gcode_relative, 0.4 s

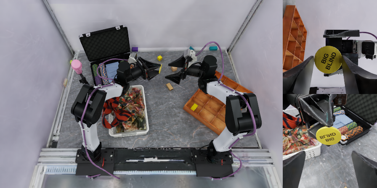R 393 -84 239, 25 97 0, 97 -25 0, 81. L 410 -25 234, 51 -86 -1, 1 0 100, 48. Camera -155 38 960, 49 3 -87, 1 -100 -2

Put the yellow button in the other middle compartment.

T1 G91 G1 X-0.1 Y0.8 Z0.3 A0.0 B0.0 C0.0 S80.7
T2 G91 G1 X-0.1 Y-0.5 Z0.2 A0.0 B0.0 C0.0 S36.9
